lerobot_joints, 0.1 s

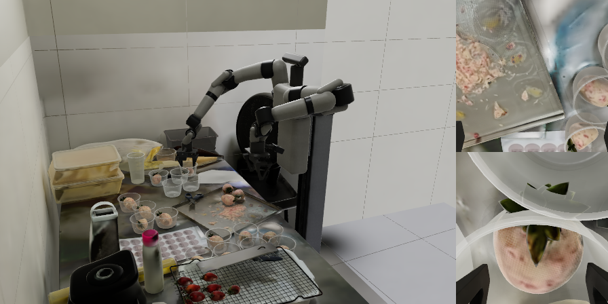R joints -73 37 -103 -65 47 30 -35, 427 -313 50, -1 0 -100, 86 -50 0, 61. L joints -22 105 -15 -133 -30 -62 -53, 310 289 233, 1 0 -100, 0 100 0, 89. Camera 941 1622 858, -34 -88 -34, -93 36 0
{"right_j1.pos": -73.5, "right_j2.pos": 37.4, "right_j3.pos": -103.3, "right_j4.pos": -65.4, "right_j5.pos": 46.9, "right_j6.pos": 30.2, "right_j7.pos": -34.5, "right_grip.pos": 68, "left_j1.pos": -22.1, "left_j2.pos": 104.9, "left_j3.pos": -14.7, "left_j4.pos": -133.4, "left_j5.pos": -30.0, "left_j6.pos": -62.3, "left_j7.pos": -52.5, "left_grip.pos": 99}

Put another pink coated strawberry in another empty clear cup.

{"right_j1.pos": -76.4, "right_j2.pos": 38.8, "right_j3.pos": -104.0, "right_j4.pos": -67.5, "right_j5.pos": 47.2, "right_j6.pos": 31.1, "right_j7.pos": -36.0, "right_grip.pos": 70, "left_j1.pos": -22.1, "left_j2.pos": 104.9, "left_j3.pos": -14.7, "left_j4.pos": -133.4, "left_j5.pos": -30.0, "left_j6.pos": -62.3, "left_j7.pos": -52.5, "left_grip.pos": 99}
